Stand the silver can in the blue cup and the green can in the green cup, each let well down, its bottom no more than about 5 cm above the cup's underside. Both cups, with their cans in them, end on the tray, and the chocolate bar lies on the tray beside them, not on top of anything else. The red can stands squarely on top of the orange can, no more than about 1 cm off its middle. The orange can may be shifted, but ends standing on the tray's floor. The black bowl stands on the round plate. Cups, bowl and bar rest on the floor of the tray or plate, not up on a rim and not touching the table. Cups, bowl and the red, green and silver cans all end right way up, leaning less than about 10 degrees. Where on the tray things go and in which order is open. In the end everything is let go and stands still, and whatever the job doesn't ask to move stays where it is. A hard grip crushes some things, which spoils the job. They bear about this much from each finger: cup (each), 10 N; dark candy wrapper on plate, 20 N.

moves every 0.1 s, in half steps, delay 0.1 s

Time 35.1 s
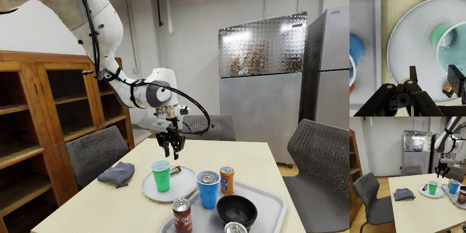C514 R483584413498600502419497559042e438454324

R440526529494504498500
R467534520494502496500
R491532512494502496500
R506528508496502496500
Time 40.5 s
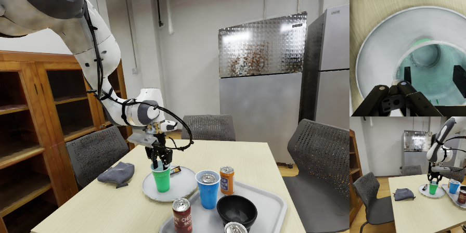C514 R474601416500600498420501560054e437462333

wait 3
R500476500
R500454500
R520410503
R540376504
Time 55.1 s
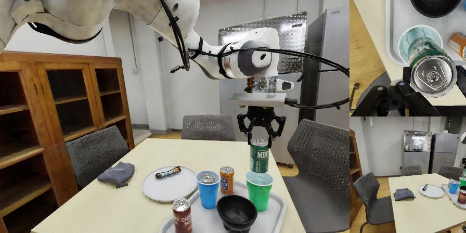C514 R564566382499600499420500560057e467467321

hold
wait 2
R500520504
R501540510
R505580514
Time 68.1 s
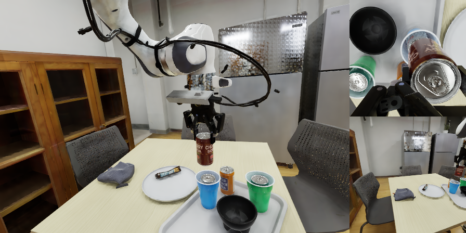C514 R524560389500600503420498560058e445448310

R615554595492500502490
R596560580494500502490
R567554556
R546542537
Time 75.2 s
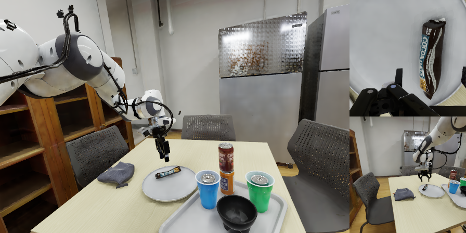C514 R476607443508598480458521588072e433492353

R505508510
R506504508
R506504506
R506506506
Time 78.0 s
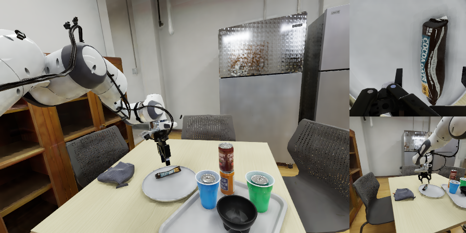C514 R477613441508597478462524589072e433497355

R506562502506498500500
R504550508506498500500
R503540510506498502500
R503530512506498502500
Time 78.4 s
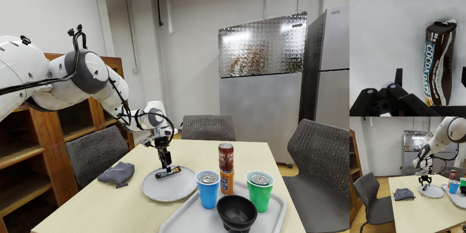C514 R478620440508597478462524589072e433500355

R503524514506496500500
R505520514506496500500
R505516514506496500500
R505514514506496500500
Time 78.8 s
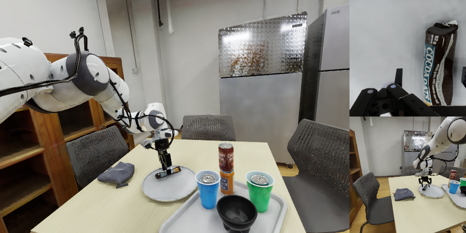C514 R478621440508597478462523589072e433501355

R505512514506496500500
R503512512504496500464
R503514512504496500464
R503512510504496500467
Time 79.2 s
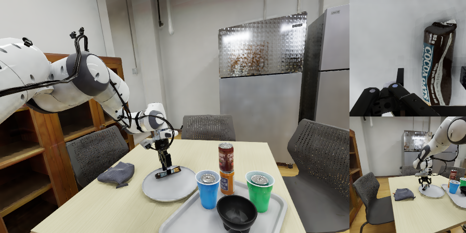C514 R478622441508598479461522590059e434501355

R504510508502498500477
R504504506502498500486
R504500504
hold
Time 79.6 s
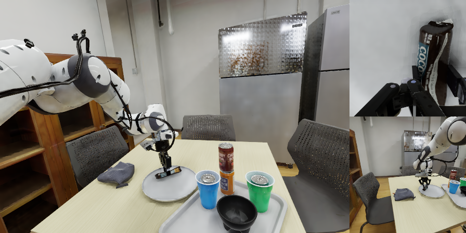C514 R478623442508598481460521589036e434502356

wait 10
R498476500
R496454498
R482428461500506500500
R471404418500510502500
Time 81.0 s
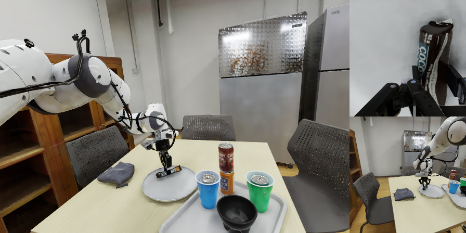C514 R478621443508598482460520590036e433498354

R458404361500518502500
R451410315502524502500
R455428281502532502500
R457452245500538506500
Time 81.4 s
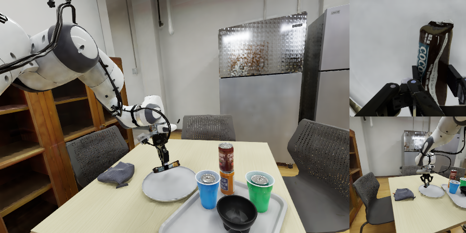C514 R476607434508599487467515593036e431482348

R472484214497542510500
R487502205499544510500
R512508220502546508500
R530498255508546506500
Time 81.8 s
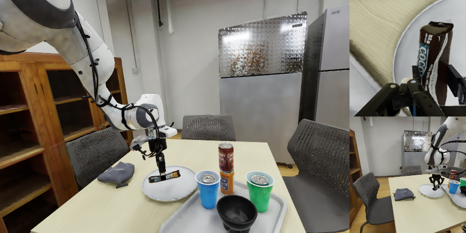C514 R478608399503599485484515598036e430464337

R552494293512546505500
R569496318514546505500
R583504341516544503500
R592514359514542503500
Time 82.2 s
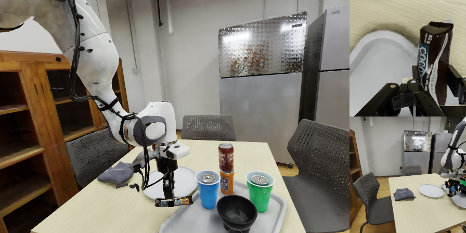C514 R490611371500599489507511599036e437457328

R585522389514540501500
R571528416512538501500
R547536447512536499500
R528542468510534499500
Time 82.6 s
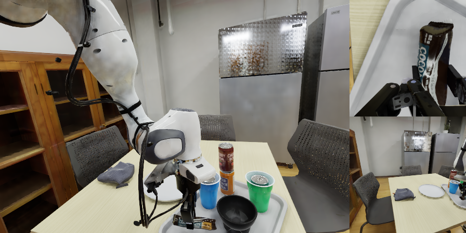C514 R505615355498600496527505596036e446458325

R509540484508530498500
R500536496506528498500
R500526502506522498500
R500520502504518498500
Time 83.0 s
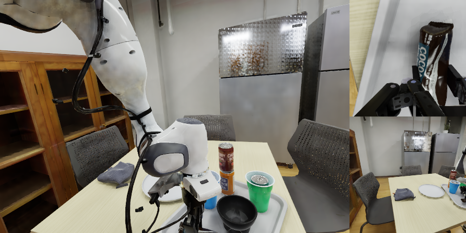C514 R506620353499600499539501592036e451461327

R502512500502512498500
R502504498502508498500
R502500500502508500500
R500498500502508500500
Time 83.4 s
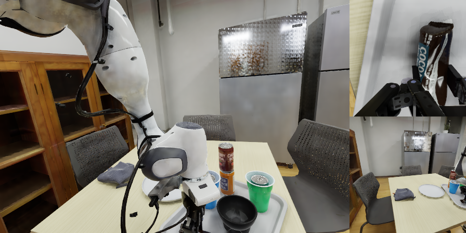C514 R506622354499600500541501591036e452462328

R500498498502506500500
R498498498502506500500
hold
hold
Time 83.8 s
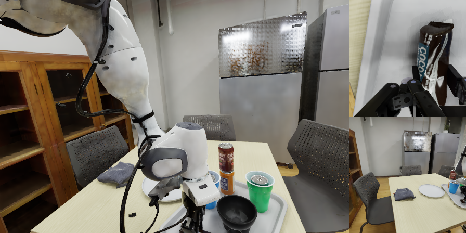C514 R506622354499600500543500590036e452462327

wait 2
R498498498
R498498498
R498498498500500500509
R498498498500500500509
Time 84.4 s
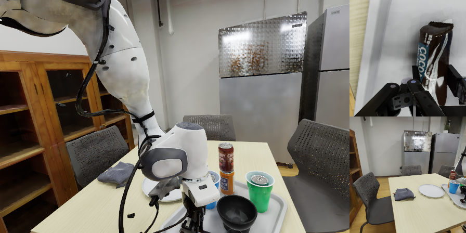C514 R506622354499600501544500590038e452462327

R498498498500500500507
R496498498
R496498498
hold
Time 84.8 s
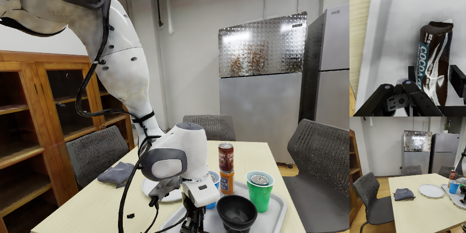C514 R506622353499600500544500590046e452462327

hold
R500496502
R500496502
hold
R500474500
R498452500504500498500
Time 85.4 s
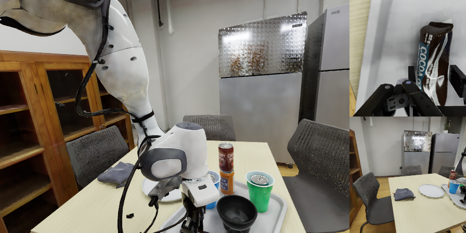C514 R506622354500600501544499590046e451461326

R519412489508500496500
R535378478514500493500
R570378466519498491485
R592390461523496491485
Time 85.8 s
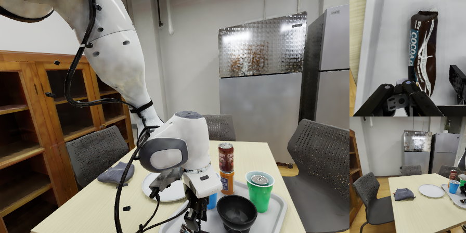C514 R512609353504600507546491588042e450455319

R600424468522494493488
R603454478520494493500
R580488497518494495500
R563510516514494497500
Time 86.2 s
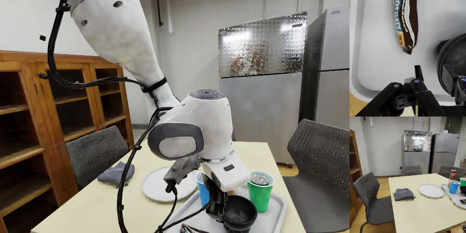C514 R527598347510598519546479586030e452449309

R537518522508494498500
R523522519504494500500
R515524515500494500500
R513522511
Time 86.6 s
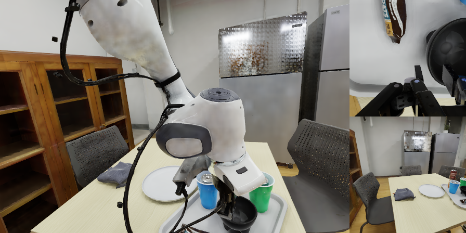C514 R530598349511597523545475586030e454450307

R516518509
R516518507
R514516507
R510514505
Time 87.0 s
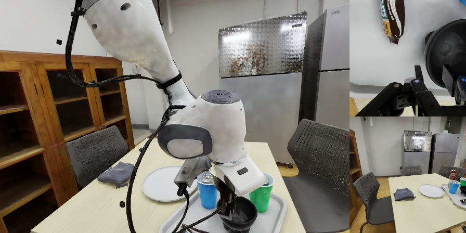C514 R531599349511597523544475586030e455451309

R506508502
hold
hold
R496494500
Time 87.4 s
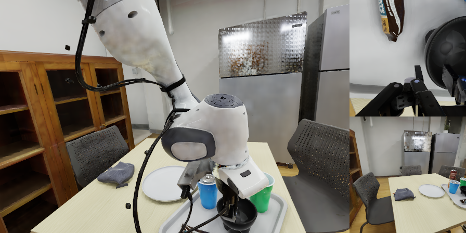C514 R532601350511597522543475587030e457453310

R496494500
R494494500
R494494500
R494494500
R496494500
R496494500
R496494500
R496496498
R496498496
R496500496
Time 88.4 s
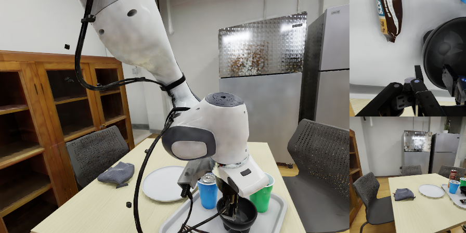C514 R532600350510597523543475587030e457452310

R496500496
R498500496
hold
hold
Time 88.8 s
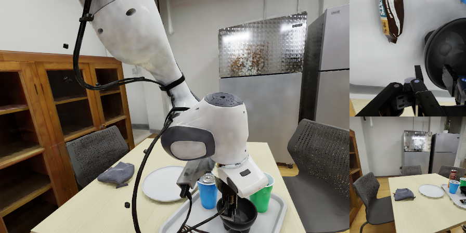C514 R531600350510597523543475587030e457452310

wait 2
R507518510
R513534519
R515558523
R519580523
R521584517
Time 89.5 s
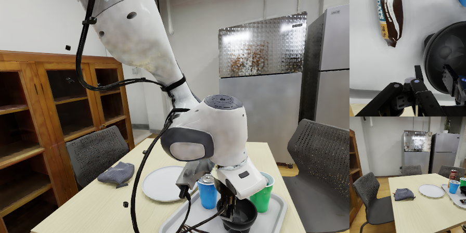C514 R530603352509597524544475586030e458454311

R523580509
R524560507
R522540509
R520526509
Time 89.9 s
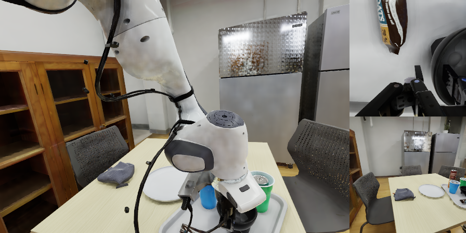C514 R531611352508597523544476587030e463458314

R517518511
R516516509498500496470
R516516507498500496470
R512516505498500496473
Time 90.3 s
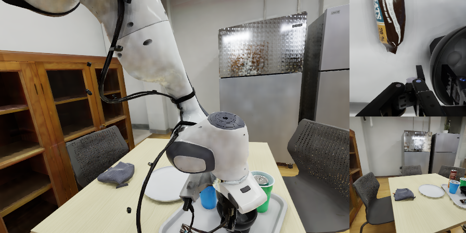C514 R532611352509597523543475587017e464460314

R508514502498500498483
R506510500498500500492
R500508500500500500494
R498508498500500502494
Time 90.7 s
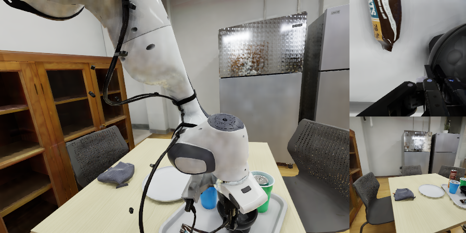C514 R534612353511597523543475587007e465461315

R496508498500500502494
R496508498
R496508498
R496508498
R496508498
R493484490
R489462483
R480416469
R468368456
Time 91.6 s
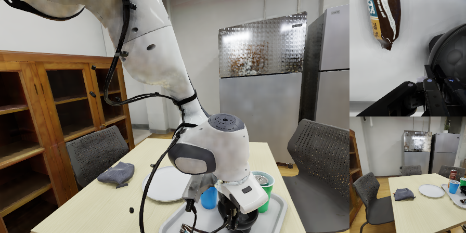C514 R535611352511597522543475587006e462458313

R447320453
R424290456
R393282474506502506494
R368288488508502508494
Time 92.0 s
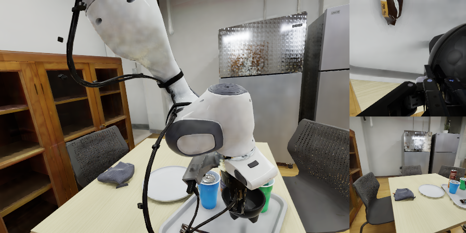C514 R535588346514597520541476588006e450448302

R344328531508502508494
R330364566508502508494
R332424600506502506494
R341470623502502506494
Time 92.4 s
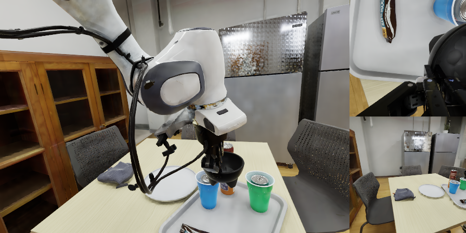C514 R517566356512597523542474587006e436438285

R358514630
R376542633
R398564634
R414578637
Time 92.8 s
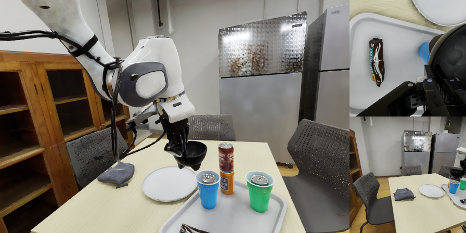C514 R496569377509597524542474587006e433439290

R426594638
R434608636
R445622623
R454634610
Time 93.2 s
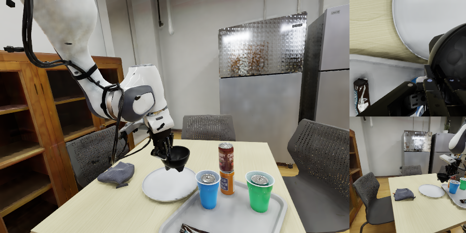C514 R483584397509597523542475587006e437445308

R471630582
R483622559
R494594538
R501570524
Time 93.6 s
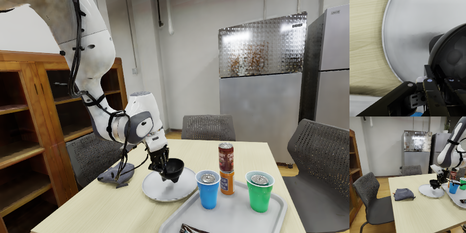C514 R479604406509597522541476588006e440456326

R501542516
R499524512
R500510508
R498502506
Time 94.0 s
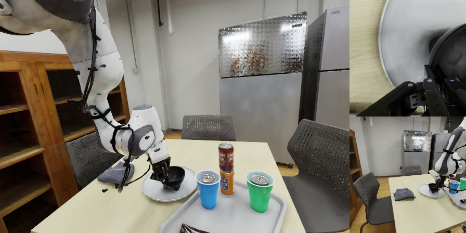C514 R479612408510597522542476588006e442462332

R498494504
R496494502
R496494500
R496494500
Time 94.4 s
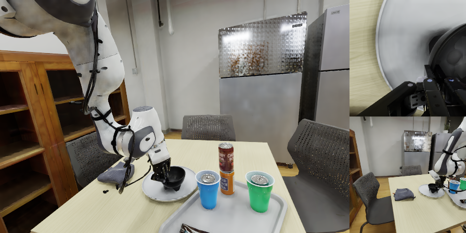C514 R480612409510597522542475587006e442463333

R496494498
R496494498
R496494498
R496494498
R496494498
R496494498
R496494498
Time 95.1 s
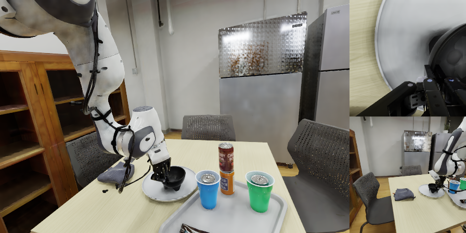C514 R480612409510597522543475587006e442463333

R496494498
R496494496
R498494496
R500494496
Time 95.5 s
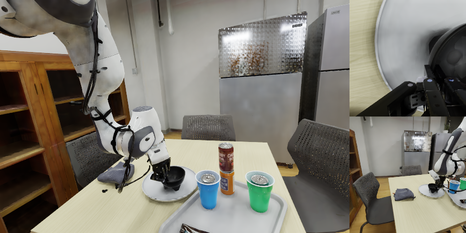C514 R479612409510597523543475587006e442463333

R500494496
R500494496
R500496496
R500496496
R500498496
hold
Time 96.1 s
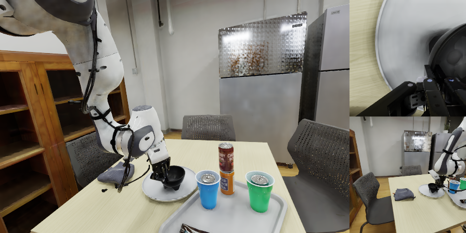C514 R479611409510597523543475587006e442462332

hold
hold
hold
hold
R502500500500500498520
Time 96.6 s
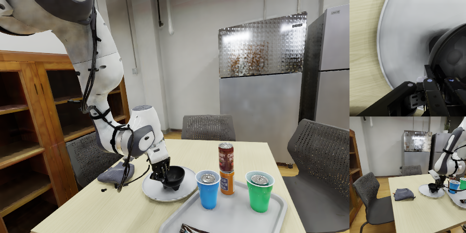C514 R479611408510597522543476587006e442462332

R502500500500500498520
R502500500500500498518
R500502500500500500509
hold
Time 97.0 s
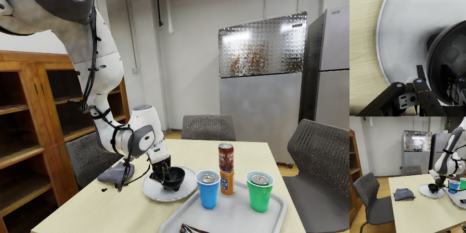C514 R479611408510597522543475587026e442462332

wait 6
R496480498
R494460492496500502500
R489416479490500505500
R484378467486500507500
R480354457481500509540
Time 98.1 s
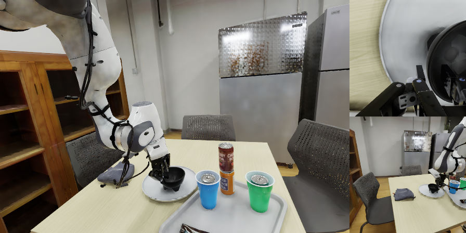C514 R478605407508598518543480588026e439457327

R477344449479500511540
R477362445477500511540
R481382447477502511540
R487416455480502507540
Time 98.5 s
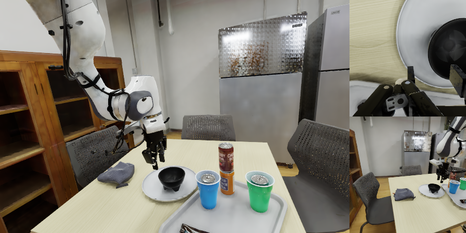C514 R475584401501600507544493590056e435447315

R492444465484502505531
R499470480490500501522
R504486492494500498513
R510494501
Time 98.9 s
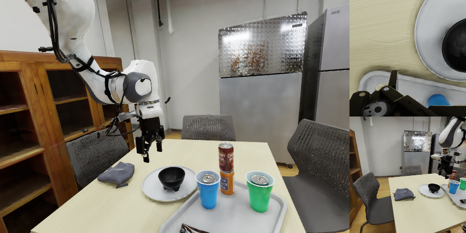C514 R472577396498600501544500590087e433444308

R510496503
R510496503
R512496503
R510496505
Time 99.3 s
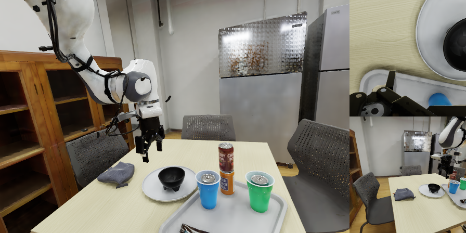C514 R473577396499600501544500590087e433444308

R508496504
R504498504
R502500504
hold
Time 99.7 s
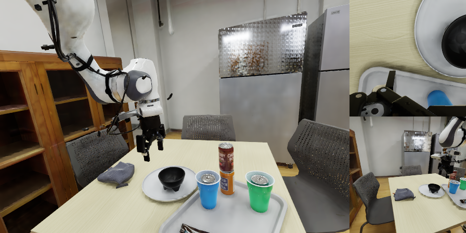C514 R474576397500600501544500590087e433444308

hold
hold
hold
hold
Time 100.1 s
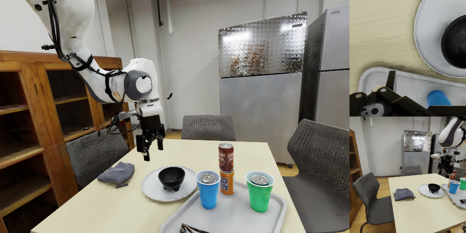C514 R473576397500600501544500590087e433444308

hold
hold
hold
hold
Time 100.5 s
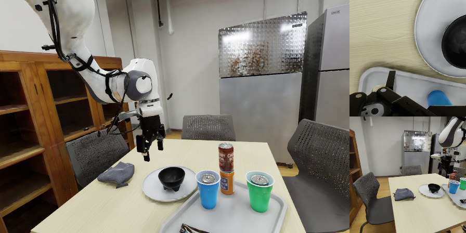C514 R474576397500600500544500590087e433444308

hold
hold
hold
hold
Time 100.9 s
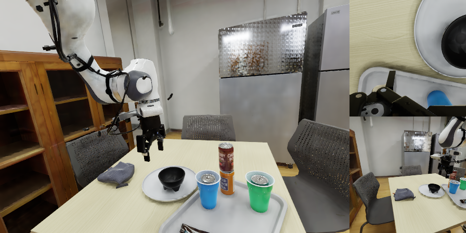C514 R474577397500600500544500590087e433444308

done
